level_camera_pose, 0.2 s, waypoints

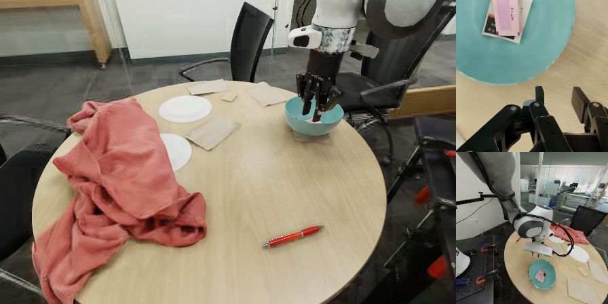R 217 347 558, 0 100 0, 48 0 -88, 35. Camera 459, -1 65 76, 100 1 0
R554587390500600500548500412035

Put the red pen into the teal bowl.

R553585380500600500545500411036
